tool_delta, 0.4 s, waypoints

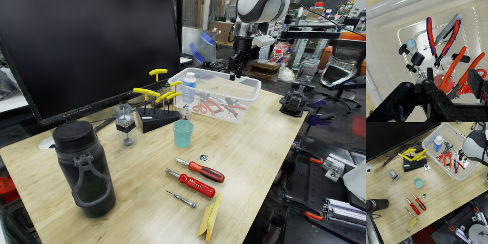R 250 261 781, 0 100 -2, -69 -2 -72, 50. Camera 434, 3 55 83, 100 -5 0

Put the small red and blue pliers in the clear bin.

R525500448502499499500
